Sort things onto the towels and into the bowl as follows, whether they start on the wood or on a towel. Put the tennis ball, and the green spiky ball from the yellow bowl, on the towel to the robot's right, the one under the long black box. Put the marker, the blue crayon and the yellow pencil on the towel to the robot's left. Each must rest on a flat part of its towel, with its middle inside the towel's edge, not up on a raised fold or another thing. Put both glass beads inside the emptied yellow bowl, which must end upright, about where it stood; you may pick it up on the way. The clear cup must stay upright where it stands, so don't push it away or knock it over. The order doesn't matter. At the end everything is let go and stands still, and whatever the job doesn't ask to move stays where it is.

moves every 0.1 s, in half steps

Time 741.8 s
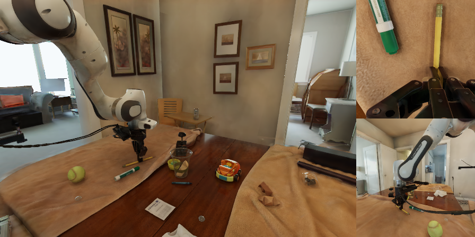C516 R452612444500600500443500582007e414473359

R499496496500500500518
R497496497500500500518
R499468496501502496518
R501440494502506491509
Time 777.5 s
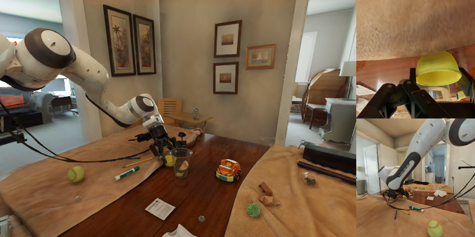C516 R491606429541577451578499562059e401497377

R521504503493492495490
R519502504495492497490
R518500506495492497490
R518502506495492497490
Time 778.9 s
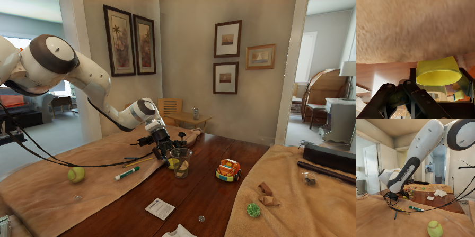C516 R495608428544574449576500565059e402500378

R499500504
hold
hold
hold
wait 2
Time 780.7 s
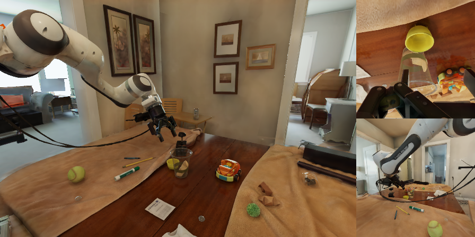C516 R489581440541582459574496567076e401485372

R489434396516504527500
R500470381516504525500
R502494381516504523500
R490506410512502518500
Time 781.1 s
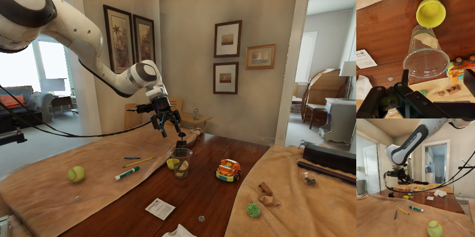C516 R494573426534587464575498566076e403472362

R489508414512502516500
R493504415512502516500
R501502405514502515500
R499500422511502514500
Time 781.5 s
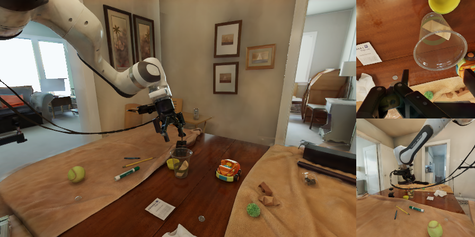C516 R497574415529590467576499565076e404466355

R500500418511500514500
R501500416513500513500
R505502406513500513500
R499502422511502512500
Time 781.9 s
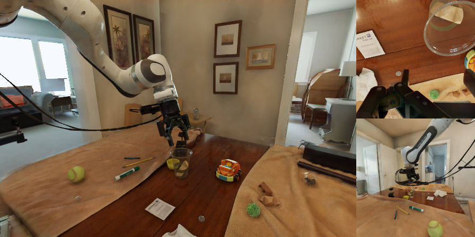C516 R502573404526592471576499565076e406461348

R500502420511502512500
R502502420513500511500
R506504410513500513500
R500504426511502512500
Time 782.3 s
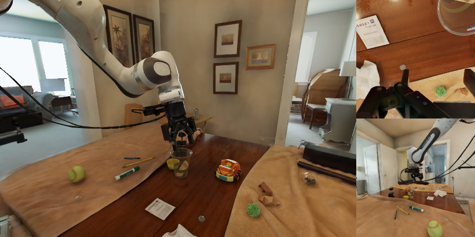C516 R506573392523594475575500566076e408457342

R501506424513502513500
R501508424515502513500
R505510415515502513500
R499510431513502511500
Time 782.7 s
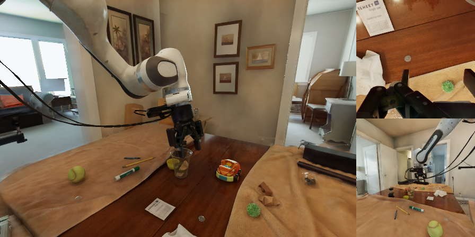C516 R510574381520596478575500566076e410455336

R499512431515502513500
R499514431516502515500
R505518421518502514500
R500516436515504511500
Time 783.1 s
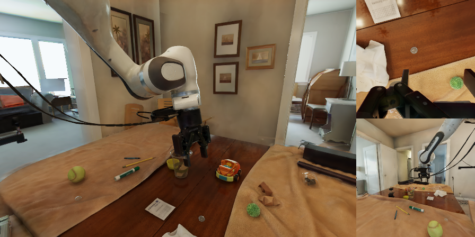C516 R514575370515597482575500566076e413454332

R499530441515504513500
R496546446518502514500
R501562442518502516500
R500554455513502511500
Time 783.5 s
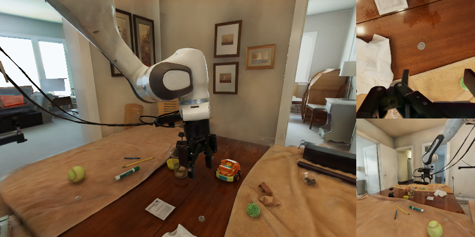C516 R516580361510599489575500566076e416454330

R499568469512504509500
R495584485512504509500
R494602491513504511500
R496584491509504510500
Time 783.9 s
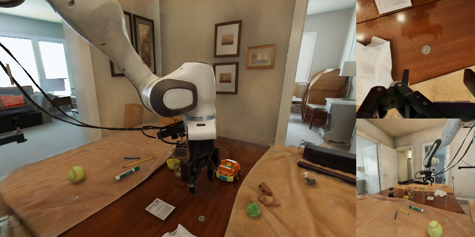C516 R516590358505600494575500566076e420457332

R498588492508504508500
R500582498508504508500
R500578502510504508500
R502572502508504506500
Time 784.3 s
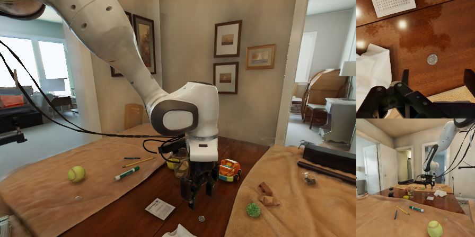C516 R515601357501600498575501566076e426461335

R506556501507504505500
R507548503505504503500
R505540503
R505536503
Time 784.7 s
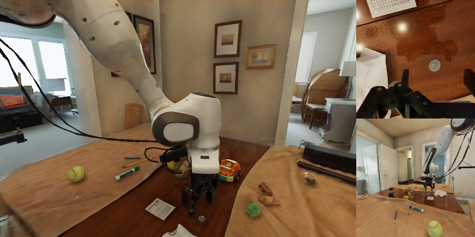C516 R515607357500600499575501566076e429464337

R502530502
R504528501
R504526499
R504524499
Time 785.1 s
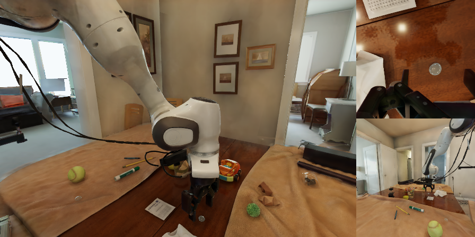C516 R515610357500600499575501567076e430466338

R502524500
R502520500
R502518500
R504516499
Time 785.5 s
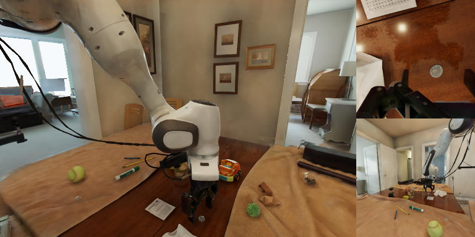C516 R515612357500600499575501567076e431467339

R504514499
R504514499
R502512500
R502512500
R502510500
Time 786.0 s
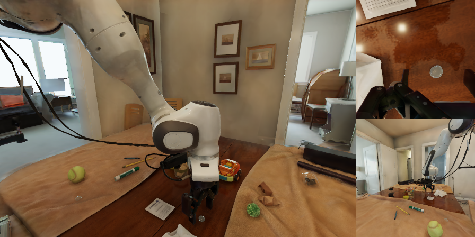C516 R515612357500600499575501566076e432467339

R502510500
R502510498
R503506497
R502504498
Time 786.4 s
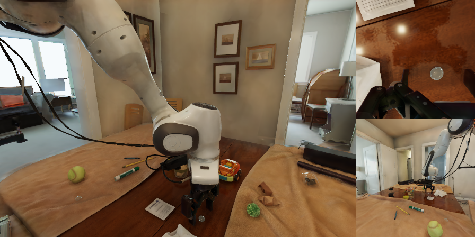C516 R516614357500600500576500565076e432468340

hold
hold
hold
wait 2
R500498498500500500460
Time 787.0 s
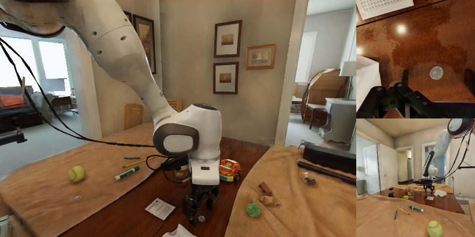C516 R516614357500600500576500565074e432468340

R500498500500500500460
R498498500500500500460
R498498500500500500460
R498498500500500500460
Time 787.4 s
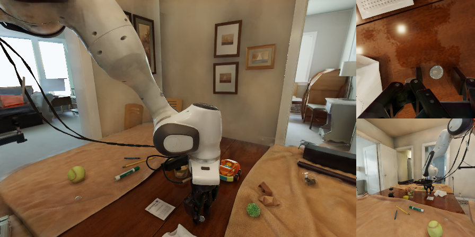C516 R516614357500600500576500565040e432468340

R498498500500500500460
R498498500500500500464
R498498500500500500474
R498498500500500500483
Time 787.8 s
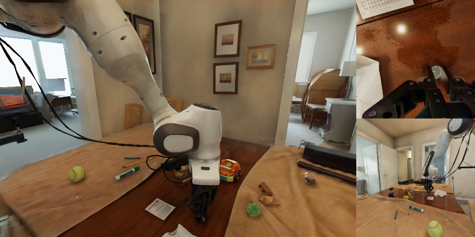C516 R516614357500600500576500565017e432468340

R498498500500500500483
R498498500500500500483
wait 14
R498468500
R498438500498500498490
R496392499495500497490
R489358498491500496490
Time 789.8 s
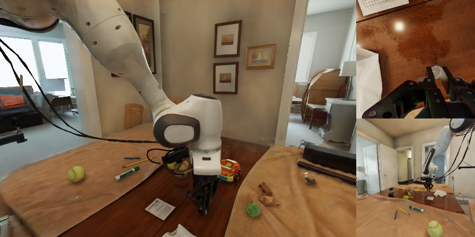C516 R518605358502600499576499565017e428464338

R482338504488500494490
R477330509488502494490
R463348537488502494490
R457366563486502493490
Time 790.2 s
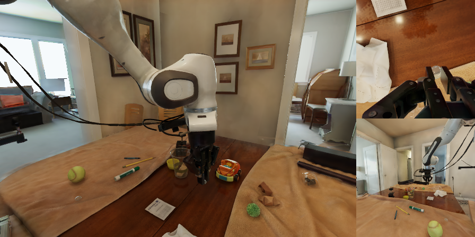C516 R516581362506600495575498566017e417455330

R454408578486502493490
R459442583486502493490
R471464578486502493490
R488478554486504493490
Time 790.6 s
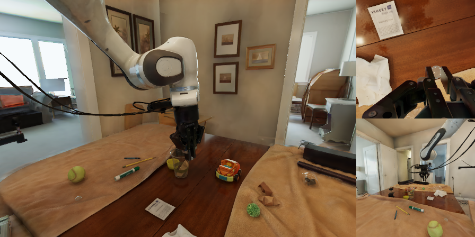C516 R508571376509599493575498566017e411451327

R492482557486504493490
R494484563484502491490
R493484576484502491490
R499488566484502491490
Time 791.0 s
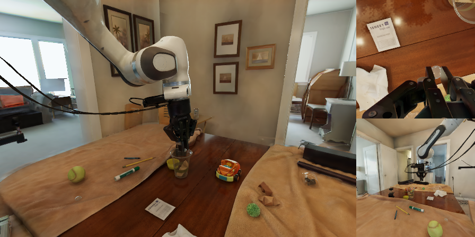C516 R503569386510599491575498566017e409452329

R499494570484502491490
R500496572483502489490
R498496580483502489490
R501498569483502489490
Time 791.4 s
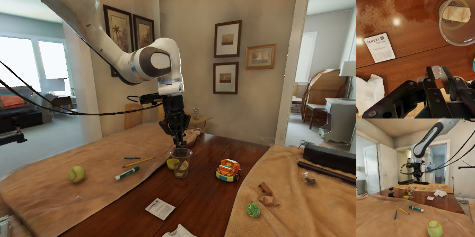C516 R499568398512599488575499566017e408453334

R502500571483502489490
R501504576483502489490
R499504584483502488490
R502504571483504489490
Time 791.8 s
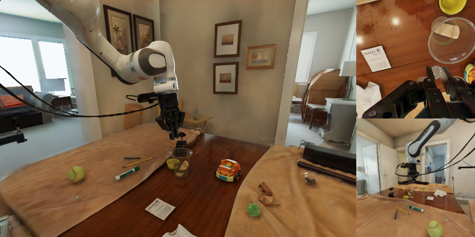C516 R495568409514598485575499566017e407456341

R501508576483504489490
R502512580485502489490
R498514589485502487490
R501514576485502489490
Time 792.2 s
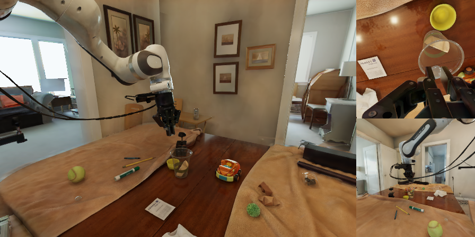C516 R491568420517597482575499566017e406460348

R502532573485504489490
R506548570485504487490
R505562575483504488490
R508556562485502489490
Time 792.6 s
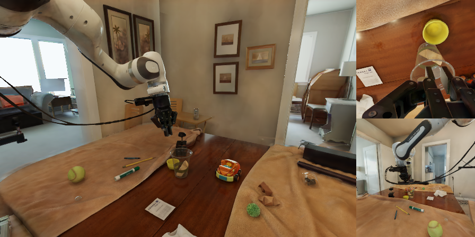C516 R488573429520595478575499566017e405467356

R514570544485502489490
R522582526487504489490
R526594515487504489490
R525582513490502490490
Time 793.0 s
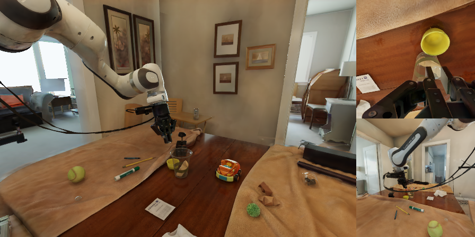C516 R488584432522593473576501565017e405474363

R527584510491502490490
R528580506494500491490
R526574504496500491490
R526568504498500492490
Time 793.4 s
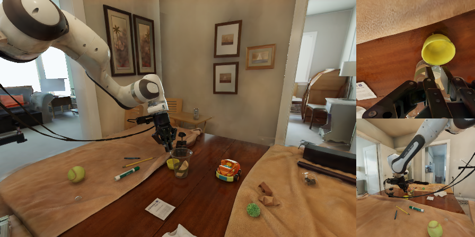C516 R489594431525592470576501566017e406479367

R525560502499502494490
R521546503
R521542503
R518538506
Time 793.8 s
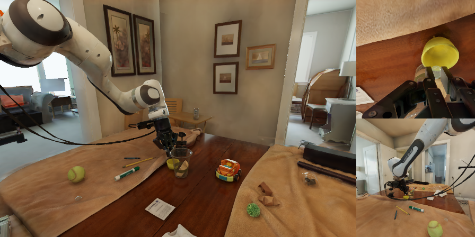C516 R491598430526592469576501565017e406482368

R516538509
R516536509
R516538509
R516538509
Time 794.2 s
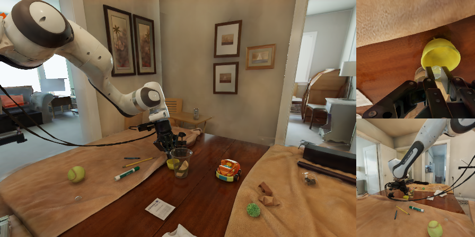C516 R491601429526591469576501565017e407483369

R517540511
R515536511
R513530511
R513526513
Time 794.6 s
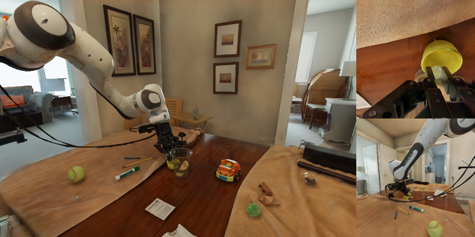C516 R492603429526591469576501565017e407484370

R511522514
R511522514
R511522514
R513518511
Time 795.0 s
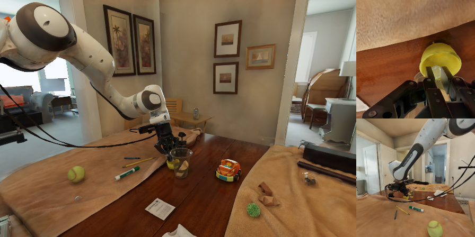C516 R492604430526592469576500565017e408485370

R512514508
R507506505
R503500503
hold
